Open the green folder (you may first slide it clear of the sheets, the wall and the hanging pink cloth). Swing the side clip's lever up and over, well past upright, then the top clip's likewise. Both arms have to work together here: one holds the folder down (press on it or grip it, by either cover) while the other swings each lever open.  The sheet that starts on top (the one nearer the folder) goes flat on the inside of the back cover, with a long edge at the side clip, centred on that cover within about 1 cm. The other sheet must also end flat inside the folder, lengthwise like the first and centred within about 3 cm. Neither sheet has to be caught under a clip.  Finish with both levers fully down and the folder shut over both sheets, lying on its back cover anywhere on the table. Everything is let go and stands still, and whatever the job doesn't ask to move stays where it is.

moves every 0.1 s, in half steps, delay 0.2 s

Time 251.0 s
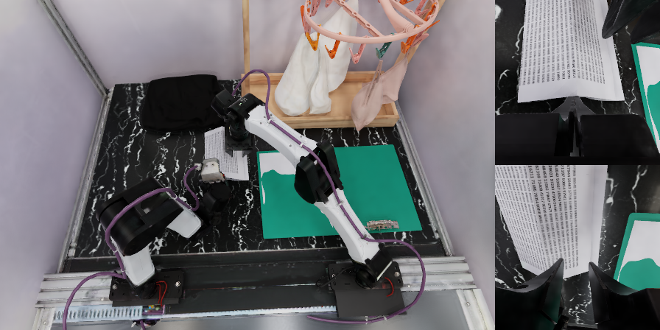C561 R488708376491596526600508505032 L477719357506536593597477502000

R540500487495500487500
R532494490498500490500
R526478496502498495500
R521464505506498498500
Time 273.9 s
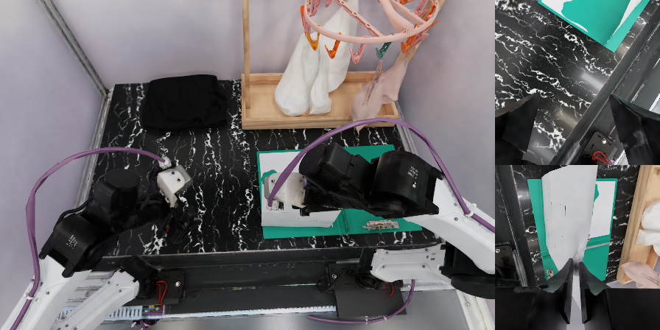C561 R531648314462585536498460592008 L463663313565557550561500421091

R492500497
R495500498
R496500500
R496498500
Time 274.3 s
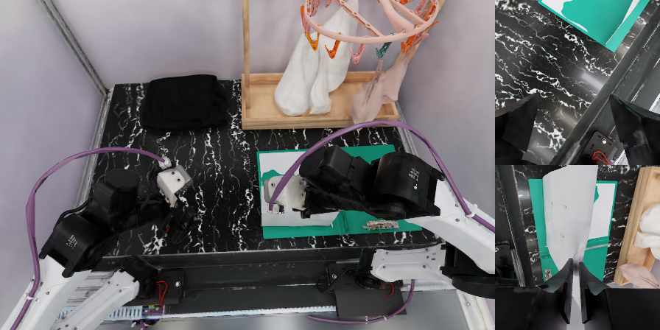C561 R531648313461585535495460591008 L463663313565557550561500421091

R496498501
hold
hold
hold
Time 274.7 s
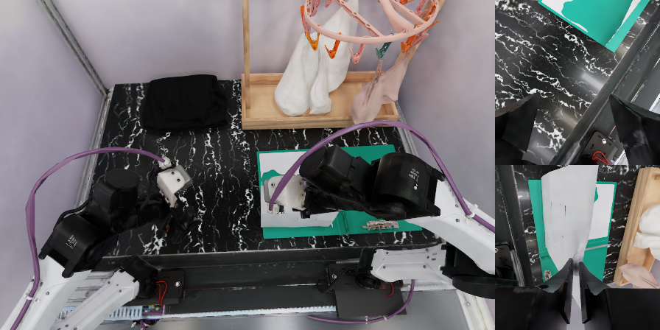C561 R530648313461585535495459591008 L463663313565557550561500421091

hold
hold
hold
hold
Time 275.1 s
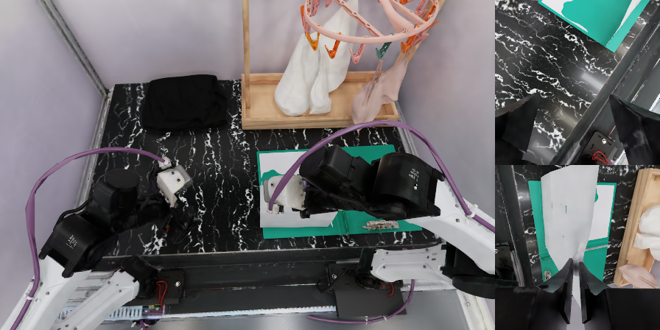C561 R530648313460585535495459591008 L463663313565557550561500421091

hold
hold
hold
hold
hold
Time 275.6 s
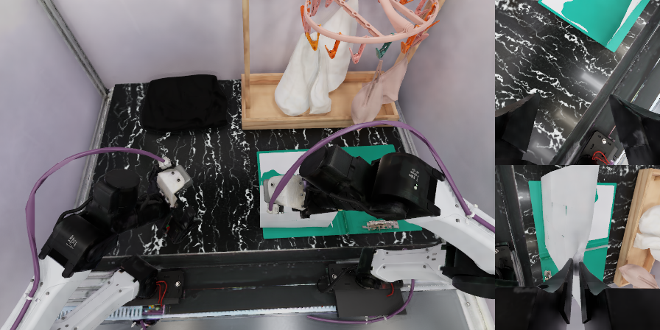C561 R530648313460585535495460591008 L463663313565557550561500421091

hold
hold
hold
hold
hold
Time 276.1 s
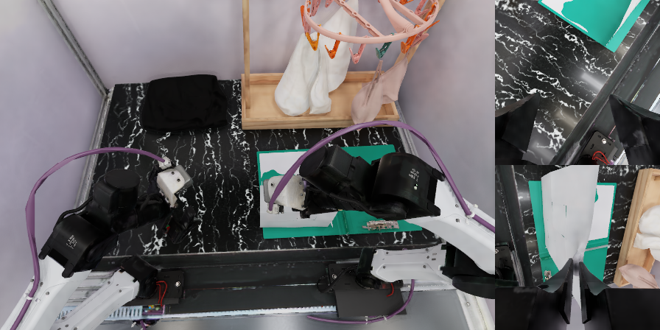C561 R530648313460585535495460591008 L463663313565557550561500421091

hold
R495502481498500501492
R490506463496500501492
R489520472494500500492
R495534491493504498492
R502536527492508497492
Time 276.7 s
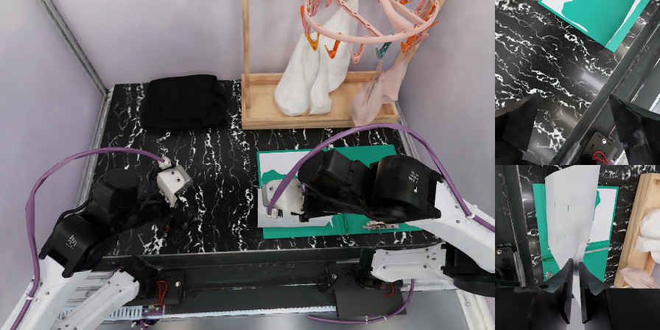C561 R528648310459585533493461592008 L463663313565557550561500421091

R499528548493508498492
R493516559494504500492
R487518561493498498492
R483528567490494497492
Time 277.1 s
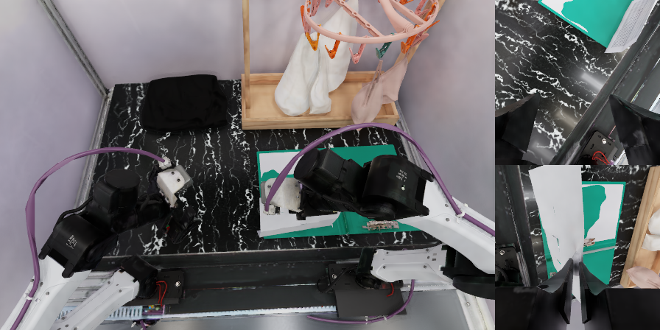C561 R529653314462587532497464593008 L463663313565557550561500421091

R483534573489492500492
R484524553493490503492
R482526554493488503492
R482530559491488504492
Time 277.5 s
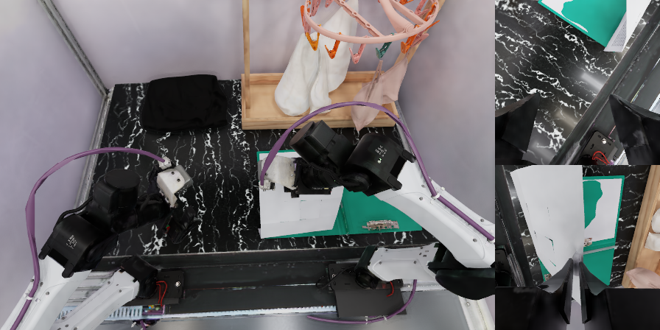C561 R529657325465589529499469595008 L463663313565557550561500421091

R484528547490490502492
R486536557490494502492
R483538556491492504492
R484528547493492505492
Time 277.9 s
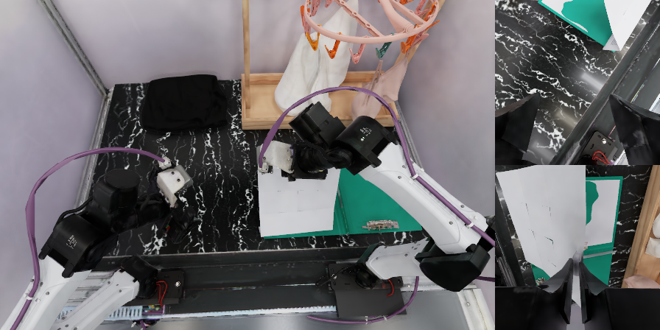C561 R529662334465590525498473596008 L463663313565557550561500421091

R488536558491494504492
R485540562491492504492
R486532553491492505492
R485534560491494505492
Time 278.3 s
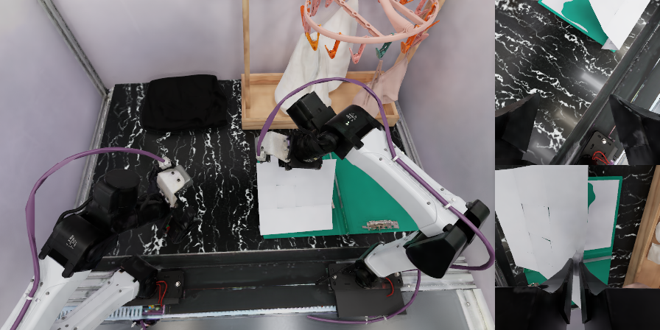C561 R528668342465592520497478597008 L463663313565557550561500421091

R481532561494494507492
R481526557494494507492
R483534562492494507492
R484538564490494506492
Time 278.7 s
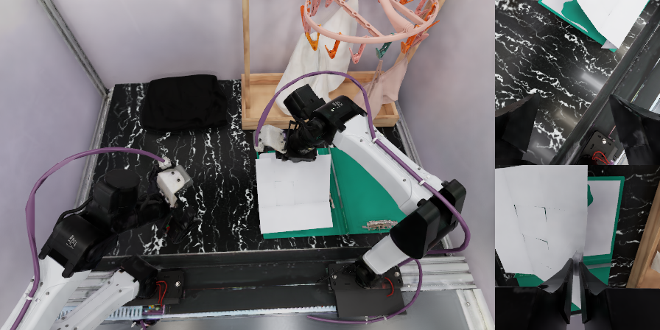C561 R528676351466593514497484599008 L463663313565557550561500421091

R484530558492494507492
R484540558491496505492
R484546553491496505492
R485542551494496507492
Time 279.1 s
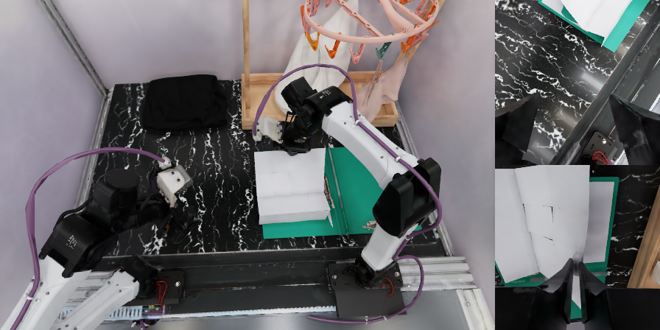C561 R527683360466593509497489599008 L463663313565557550561500421091

R487550554492496507492
R488554556491496505492
R486546553492496507492
R487548548493496505492
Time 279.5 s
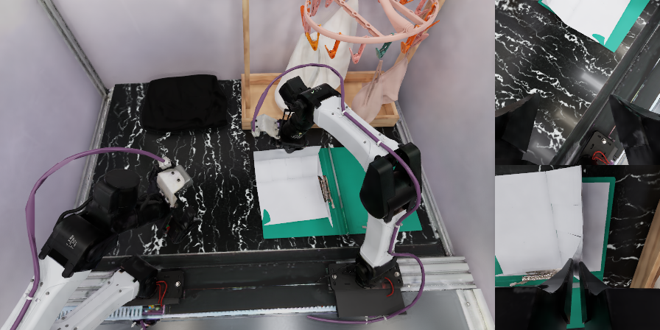C561 R526692368466594505497494600008 L463663313565557550561500421091

R487548539493496505492
R487546539494496507492
R488550541494496507492
R490554536494498507492
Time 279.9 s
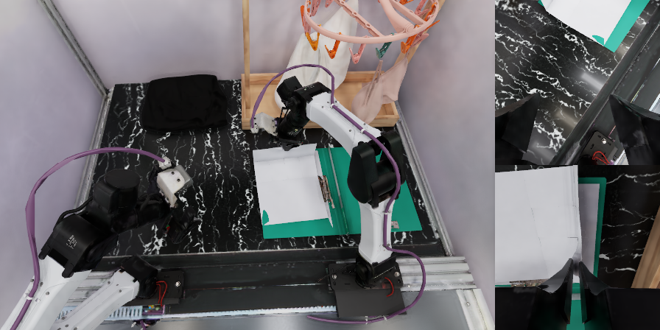C561 R526702375466594502496497600008 L463663313565557550561500421091

R490550530494498507492
R490554513489496504492
R493556498486496503492
R493542492486496503492
